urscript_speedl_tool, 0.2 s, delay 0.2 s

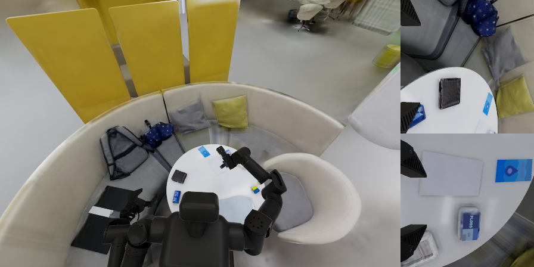R 213 1159 637, 5 91 40, 83 -26 49, 74. L -343 1113 397, 26 58 78, 95 1 -32, 108. Camera 1284, 0 77 63, 100 0 0

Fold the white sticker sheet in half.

halt
